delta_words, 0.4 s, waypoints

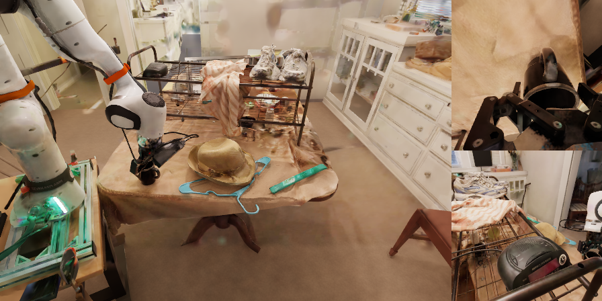R -315 616 745, -28 95 15, -49 0 -87, 89. Camera 675, 0 57 82, 100 0 0

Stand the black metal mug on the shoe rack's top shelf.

R left 8 up 3 away 7 tipaway 0
